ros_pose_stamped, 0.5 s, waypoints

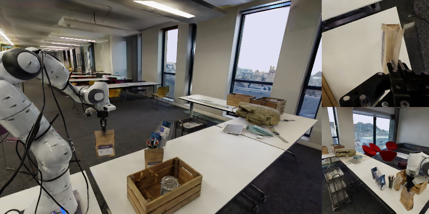R 296 262 266, -1 -4 -100, 29 95 -4, 5. Camera 14 -739 717, 58 77 -26, 80 -59 3
pose: {position: {x: 0.2959, y: 0.2621, z: 0.2663}, orientation: {x: -0.149, y: -0.989, z: 0.018, w: 0.004}}
gripper: {position: 0.0050}

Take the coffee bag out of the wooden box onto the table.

pose: {position: {x: 0.2994, y: 0.2689, z: 0.2024}, orientation: {x: -0.132, y: -0.991, z: 0.017, w: 0.007}}
gripper: {position: 0.0004}
